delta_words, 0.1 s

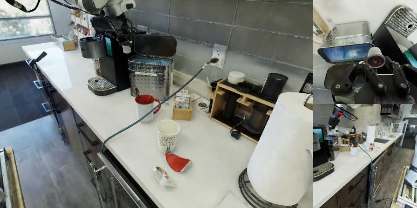R -146 240 922, 14 90 42, -92 -3 38, 49. Camera 548, 1 54 84, 100 -2 0

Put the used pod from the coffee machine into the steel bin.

R right 64 down 27 away 54 tipaway 3 ccw 7 tipright 1 close 40
